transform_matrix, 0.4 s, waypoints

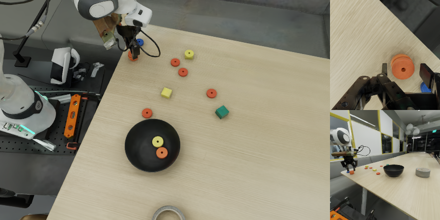R 352 260 38, 0 0 -100, -53 85 0, 52. Camera 536 -342 731, -4 46 -89, 100 9 0
matrix: -0.849 -0.529 0.001 0.352 -0.529 0.849 0.001 0.260 -0.001 0.000 -1.000 0.038; gripper: 0.052

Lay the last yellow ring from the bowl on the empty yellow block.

matrix: -0.830 -0.557 0.006 0.359 -0.557 0.830 0.010 0.242 -0.011 0.005 -1.000 0.073; gripper: 0.066
